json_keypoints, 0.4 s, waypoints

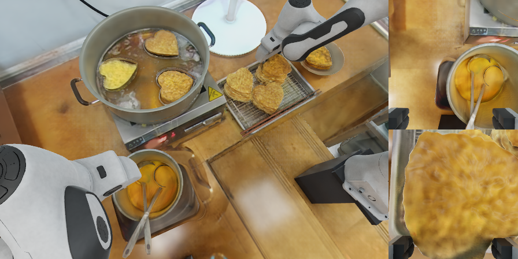R 591 -419 94, 0 0 -100, -6 100 0, 76. L 329 370 429, -1 2 -100, 0 -100 -2, 78. Camera 212 206 928, 28 -16 -95, -50 -87 0
{"right": {"points": [591.4, -419.4, 214.3, 593.8, -467.0, 94.2, 588.2, -371.3, 94.4]}, "left": {"points": [331.1, 368.0, 548.8, 329.5, 321.4, 427.9, 329.4, 419.3, 429.8]}}

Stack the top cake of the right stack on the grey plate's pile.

{"right": {"points": [590.9, -419.3, 214.5, 593.3, -465.2, 94.3, 587.8, -372.8, 94.6]}}
